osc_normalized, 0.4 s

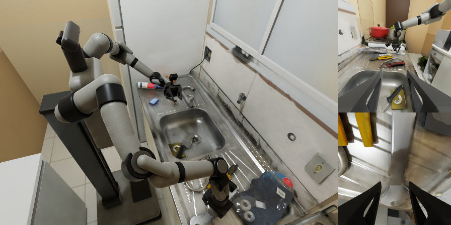R 378 -483 38, -11 -5 -99, 40 -92 0, 51. L 405 54 212, 1 -100 0, -100 -1 8, 45. Camera 127 -670 854, 22 68 -70, 95 -30 0

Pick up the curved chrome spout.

[0.212, 0.434, 0.141, 0.041, -0.070, 0.237, 0.22, 0.000, 0.000, 0.000, 0.000, 0.000, 0.000, -0.01]
